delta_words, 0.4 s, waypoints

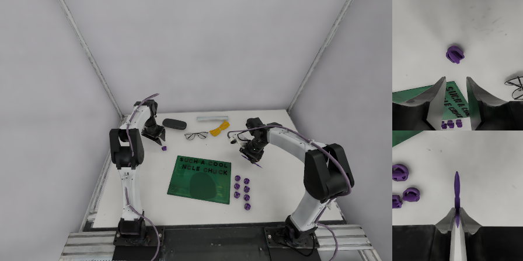R 260 750 432, -17 98 13, 53 -2 85, 6. L -215 754 564, -2 100 4, 44 -2 90, 31. Camera 825, -2 76 65, 100 3 0

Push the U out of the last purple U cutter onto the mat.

R left 20 up 22 away 21 tipaway 12 cw 1 tipleft 20 close 6 L right 6 down 1 near 8 tipnear 2 cw 59 tipleft 1 open 1
